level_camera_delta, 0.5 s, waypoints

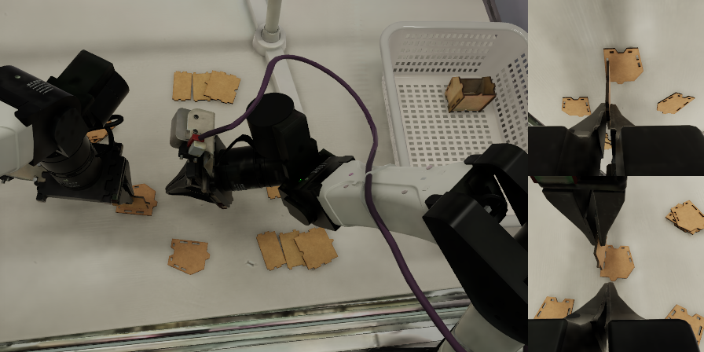R -76 642 232, -95 31 -4, -3 3 100, 0. L -146 644 219, -1 100 1, 8 -1 100, 3. Camera 719, 8 93 37, 100 -9 0

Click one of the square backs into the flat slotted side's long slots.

R473522508505501503500 L500502498498499500497
